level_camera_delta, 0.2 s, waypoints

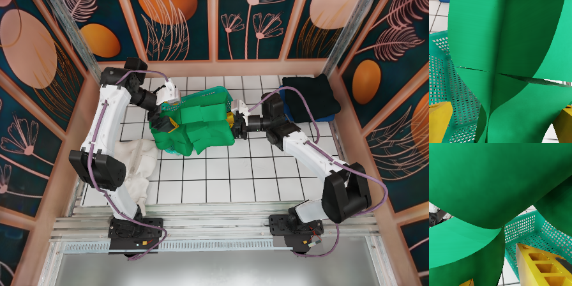R 18 676 451, -98 18 7, 7 2 100, 26. L -142 659 488, 67 74 7, 11 -1 -99, 92. Camera 946, -1 87 49, 100 1 0

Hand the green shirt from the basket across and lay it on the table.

R503499500501502500474 L468465494503483492501
